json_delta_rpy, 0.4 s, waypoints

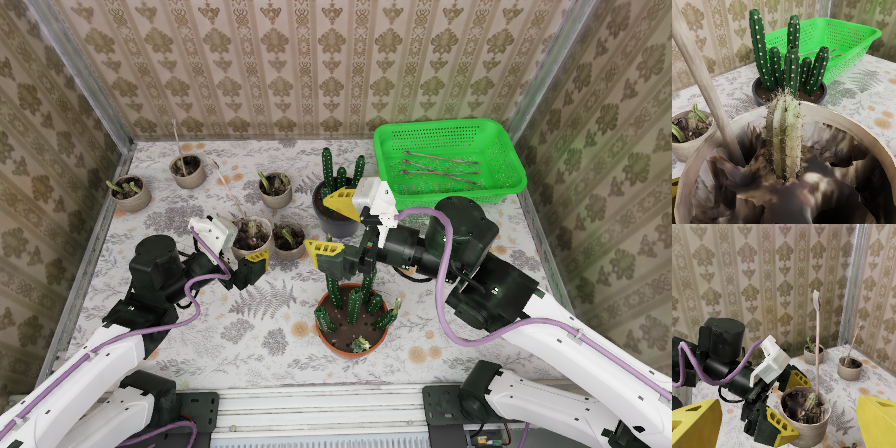R 194 -9 392, 37 93 -4, 93 -37 0, 69. L 276 134 204, 68 -69 -25, -71 -71 4, 83. Camera -91 -12 840, 54 -3 -84, -3 -100 2

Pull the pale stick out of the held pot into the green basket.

{"right": {"position": {"x": -0.1, "y": -0.1, "z": -0.3}, "grip": 0.75}, "left": {"position": {"x": -27.3, "y": -18.9, "z": 40.1}, "rotation": {"roll": -1.3, "pitch": -5.1, "yaw": -10.9}, "grip": 0.78}}
